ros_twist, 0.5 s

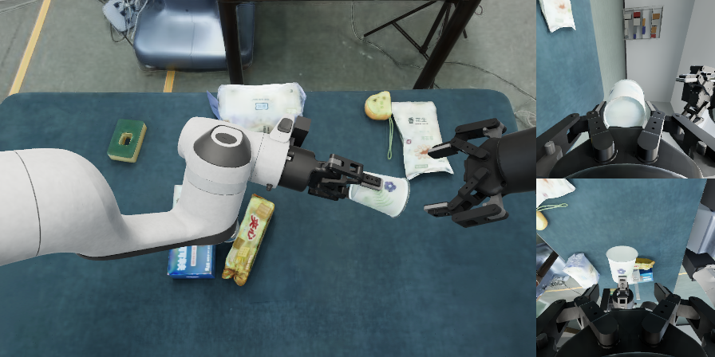R 444 -297 358, 15 56 -82, -97 25 0, 85. L 471 -225 258, -27 -95 -17, -4 -16 99, 59. Camera 239 -51 868, 39 0 -92, -3 -100 -1

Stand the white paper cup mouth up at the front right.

right_twist: {linear: {x: 0.000, y: 0.000, z: 0.000}, angular: {x: 0.00, y: 0.00, z: 0.00}}
right_gripper: {position: 0.085}
left_twist: {linear: {x: -0.002, y: -0.002, z: 0.003}, angular: {x: -0.05, y: 0.03, z: 0.02}}
left_gripper: {position: 0.059}
